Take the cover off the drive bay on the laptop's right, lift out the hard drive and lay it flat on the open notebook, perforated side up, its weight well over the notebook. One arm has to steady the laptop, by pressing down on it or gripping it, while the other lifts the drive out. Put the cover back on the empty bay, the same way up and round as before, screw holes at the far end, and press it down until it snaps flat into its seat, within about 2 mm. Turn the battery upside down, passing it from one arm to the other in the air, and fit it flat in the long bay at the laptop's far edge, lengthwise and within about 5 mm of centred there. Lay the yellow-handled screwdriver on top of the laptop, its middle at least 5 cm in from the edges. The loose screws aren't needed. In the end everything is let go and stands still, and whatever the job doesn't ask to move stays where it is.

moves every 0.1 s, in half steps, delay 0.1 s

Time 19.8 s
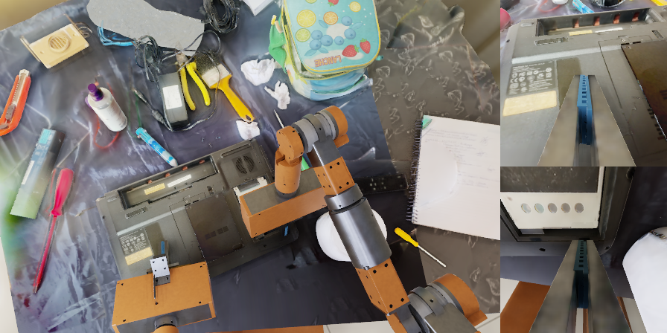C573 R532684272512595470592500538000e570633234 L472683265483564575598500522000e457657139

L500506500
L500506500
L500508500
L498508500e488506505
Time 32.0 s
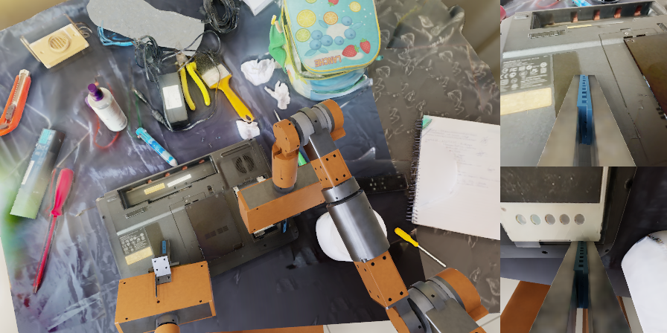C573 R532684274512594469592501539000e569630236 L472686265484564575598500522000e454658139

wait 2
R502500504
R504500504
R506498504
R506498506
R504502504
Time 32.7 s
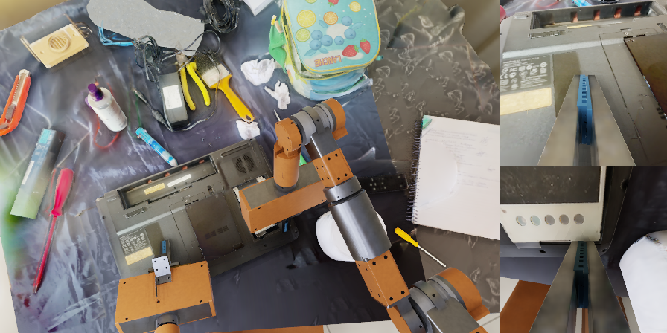C573 R533684274512594469592501539000e569630237 L472686265484564575598500522000e454658139

R504504502
R504506502
R502508502
R500508502
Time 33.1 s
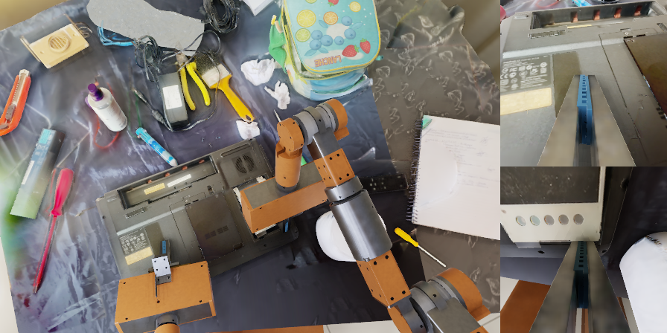C573 R533685274512594469592502540000e570630236 L472686265484564575598500522000e454658139

R500508500
R502506500
R502506502
R500504502
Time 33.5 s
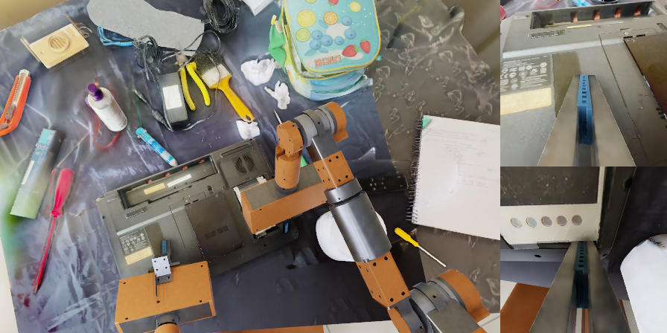C573 R533687274512594469592502539000e570631236 L472686265484564575598500522000e454658139

hold
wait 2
R504498496
R506498490
R504488492
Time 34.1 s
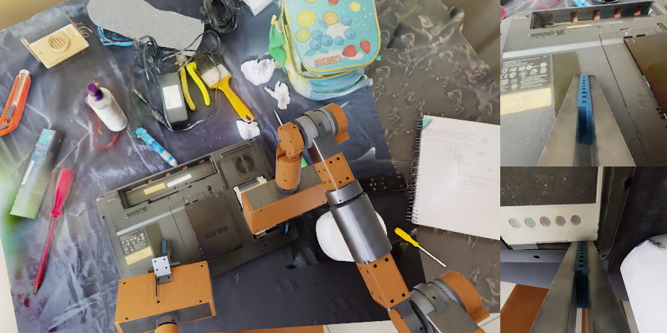C573 R533686274512595470592501539000e570632235 L472686265484564575598500522000e454658139

R502478494
R496478502504500502540
R490482507506500502540
R481492513514500505540
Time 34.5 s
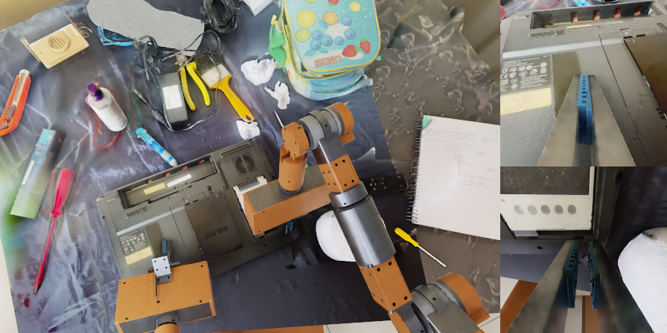C573 R533682274511595472592501539021e571633234 L472686265484564575598500522000e454658139

R473500519522498509540
R469504518523498511540
R467504520525498511540
R471504519522498509530
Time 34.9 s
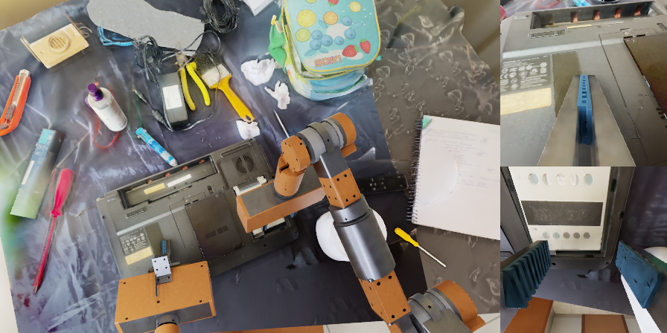C573 R527683279504599490591501541071e571636231 L472686265484564575598500522000e454658139

R475504515518498507517
R486508507510500502505
R496510502504500502500
R498504502
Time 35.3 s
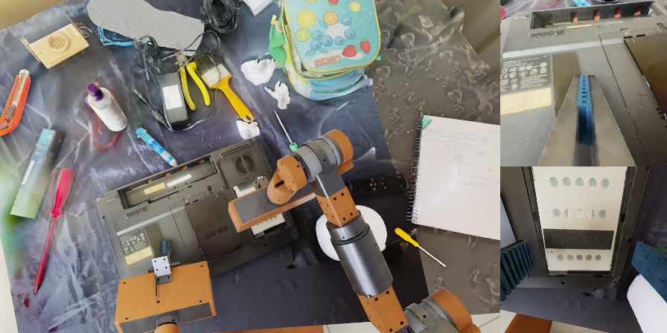C573 R523684281500600499591500541088e571639228 L472686265484564575598500522000e454658139

hold
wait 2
R500504500500502498500
R498508500
R498508500
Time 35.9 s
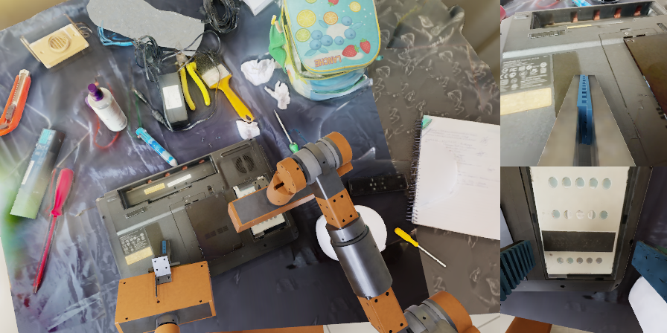C573 R523685281501600500591499541088e571639227 L472686265484564575598500522000e454658139

R498504500498502500500
R500506500
R498508500
R498506500500502500500
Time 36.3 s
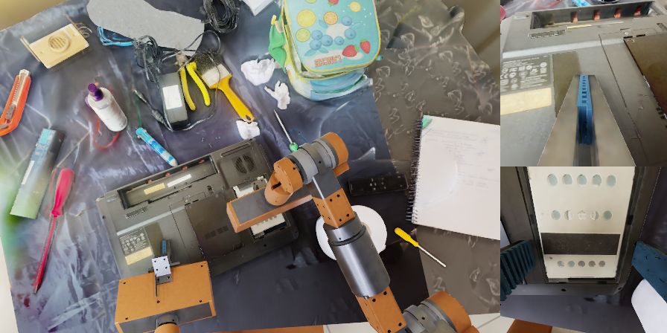C573 R523686281501600499591500540088e570639227 L472686265484564575598500522000e454658139

R500504500
R500504500
R500506500
R500506500
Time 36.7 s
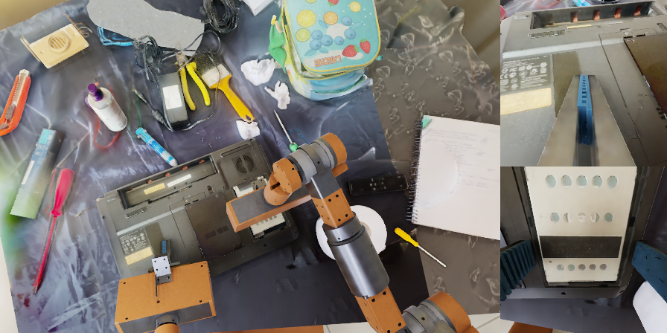C573 R522687281501600499592500540088e570639227 L472686265484564575598500522000e454658139

R500506500
R500508500
R500508500
R500500500
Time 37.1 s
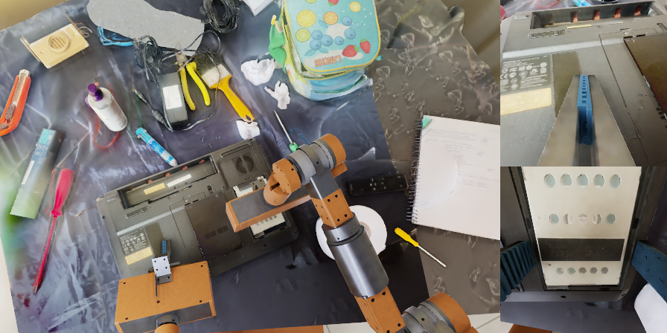C573 R522688282501600499592500540088e570639227 L472686265484564575598500522000e454658139

R500500500
R500500500
R502498498
R502498498
hold
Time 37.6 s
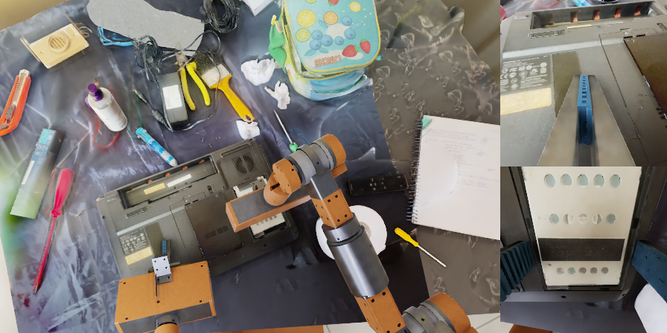C573 R522688282501600499592500540088e570639227 L472686265484564575598500522000e454658139

hold
R500500500500498500480
R500500500500498500480
R500500500500500500489
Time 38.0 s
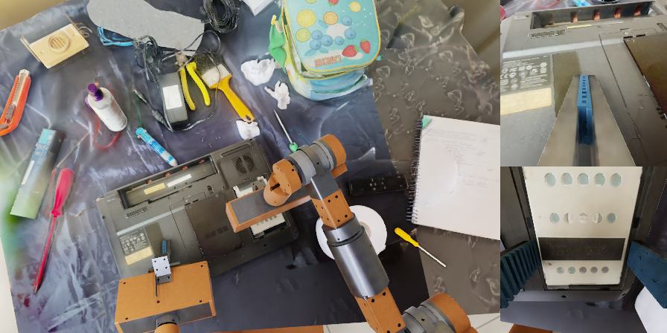C573 R522688281501600499592500540073e570639227 L472686265484564575598500522000e454658139

hold
hold
hold
R500500500500500500506
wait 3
R500496500
R500492500
R500490500
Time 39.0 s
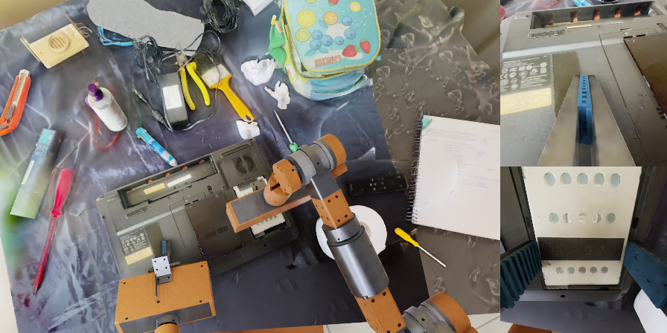C573 R523688281501600499592500540073e570639227 L472686265484564575598500522000e454658139

R500488500
R500488500
R500488502
R500482502
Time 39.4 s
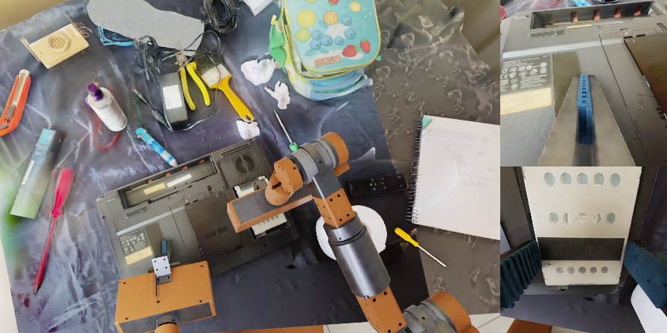C573 R523685281501600499592499540073e570639228 L472686265484564575598500522000e454658139

R500474500
R498478500
R498484502
R500492502
